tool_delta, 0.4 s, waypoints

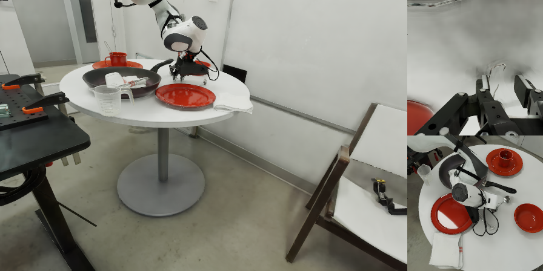R -100 326 1071, -26 82 50, -89 0 -46, 36. Camera 340, 6 53 85, 99 -11 0

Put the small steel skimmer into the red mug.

R500495502499500500499
